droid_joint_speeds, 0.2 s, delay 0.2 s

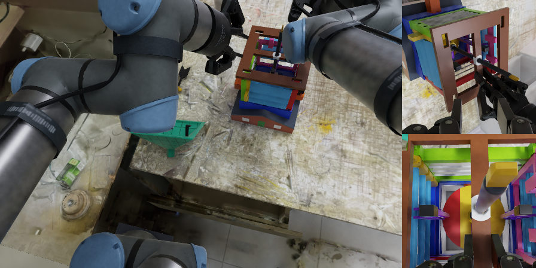R joints -67 -114 -98 -47 110 -61, 615 -47 268, 4 38 -92, 100 -9 0, 17. L joints -84 -72 -125 -41 67 -76, 479 74 443, 52 -33 -78, 79 -15 59, 33. Camera 91 7 885, 36 21 -91, 23 -96 -13

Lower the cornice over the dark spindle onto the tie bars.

[0.00, -0.01, -0.01, 0.02, 0.00, 0.00, 1.00, 0.00, 0.00, 0.00, 0.00, 0.00, 0.00, 0.63]
